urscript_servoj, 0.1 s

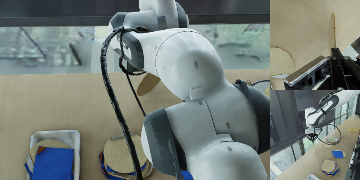R joints 14 59 -7 -67 5 126 53, 746 128 146, -1 0 -100, 72 70 -1, 3. Camera -10 190 1211, 53 0 -85, -1 -100 0
servoj([0.2464, 1.0377, -0.1138, -1.1719, 0.0952, 2.2077, 0.9266])
rq_move(246)

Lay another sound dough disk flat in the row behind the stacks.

servoj([0.2412, 1.0088, -0.1130, -1.2476, 0.0963, 2.2602, 0.9124])
